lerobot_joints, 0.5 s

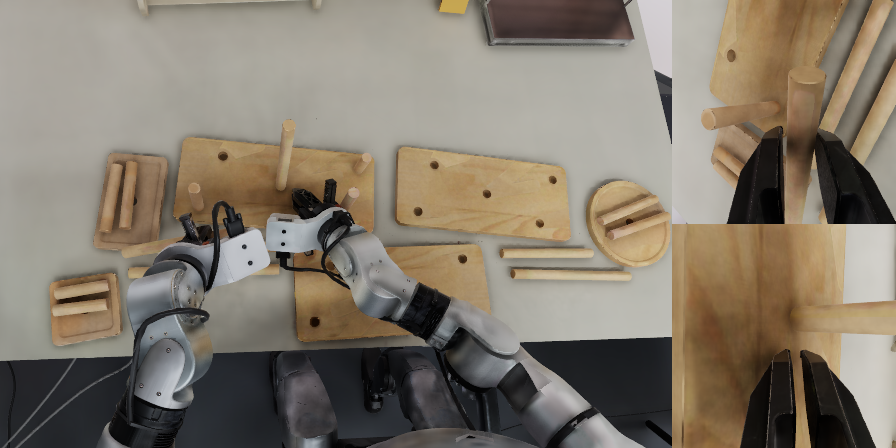R joints -70 17 56 53 -17 36 14, 377 152 25, 67 42 -60, 67 1 75, 4. L joints -3 72 13 -24 6 36 -65, 286 273 101, 57 -10 -82, -79 -34 -51, 14. Camera 146 204 704, 26 -15 -95, 0 -99 16
{"right_j1.pos": -70.4, "right_j2.pos": 17.4, "right_j3.pos": 56.2, "right_j4.pos": 52.5, "right_j5.pos": -17.0, "right_j6.pos": 36.3, "right_j7.pos": 14.2, "right_grip.pos": 5, "left_j1.pos": -2.9, "left_j2.pos": 71.6, "left_j3.pos": 13.3, "left_j4.pos": -24.0, "left_j5.pos": 5.9, "left_j6.pos": 36.4, "left_j7.pos": -65.0, "left_grip.pos": 18}

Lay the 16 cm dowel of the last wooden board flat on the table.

{"right_j1.pos": -69.7, "right_j2.pos": 16.9, "right_j3.pos": 56.5, "right_j4.pos": 51.8, "right_j5.pos": -17.1, "right_j6.pos": 36.2, "right_j7.pos": 14.2, "right_grip.pos": 6, "left_j1.pos": 7.7, "left_j2.pos": 76.6, "left_j3.pos": 1.6, "left_j4.pos": -41.2, "left_j5.pos": 20.0, "left_j6.pos": 47.8, "left_j7.pos": -61.1, "left_grip.pos": 0}
